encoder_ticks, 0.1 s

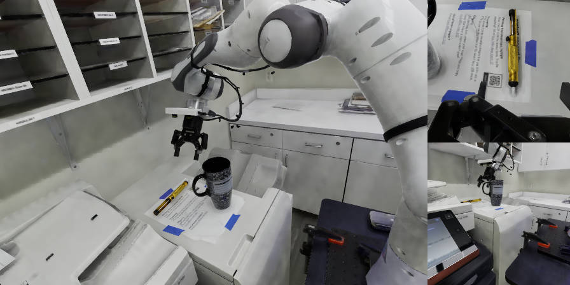R joints -21 37 -3 -84 37 102 51, 647 -129 104, 0 62 -79, 100 -1 -1, 88. Camera 177 402 513, 48 -75 -46, -87 -47 -13
1810,2472,2010,1093,2464,3210,2631,88

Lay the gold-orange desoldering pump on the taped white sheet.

done
